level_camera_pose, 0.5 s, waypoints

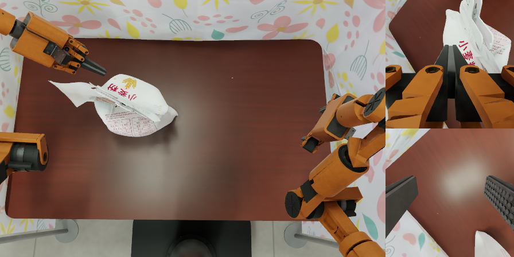R 288 774 196, 7 99 15, -55 17 -82, 71. L -226 757 333, 63 77 -11, -60 40 -70, 0. Camera 1048, 0 97 24, 100 0 0
R572693299507599515445517418071 L443689333563577489440540430000

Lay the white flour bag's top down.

R572693299507599515445517418072 L428699338549586488434528430000
